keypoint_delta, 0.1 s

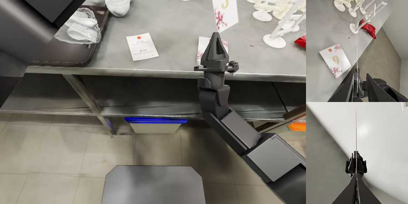R 177 232 342, -9 -72 69, -48 64 60, 1. L 132 109 430, 85 53 7, 46 -65 -61, 20. Base. Camera 366, 2 87 50, 100 -2 0

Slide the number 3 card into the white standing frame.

R500500500498503503502497497 L501502500498503503502497498
